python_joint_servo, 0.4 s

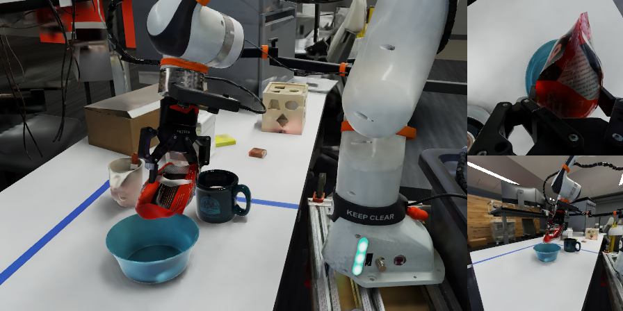R joints -11 -15 -3 -158 36 132 8, 362 1 155, 3 46 -89, 75 57 33, 80. Camera 161 746 551, 10 -91 -40, -99 -11 0
arm.servo_j([-0.196, -0.267, -0.048, -2.756, 0.626, 2.308, 0.147])
arm.gripper.move(0.080)

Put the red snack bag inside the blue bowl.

arm.servo_j([-0.132, -0.120, -0.029, -2.696, 0.763, 2.352, 0.019])
arm.gripper.move(0.079)
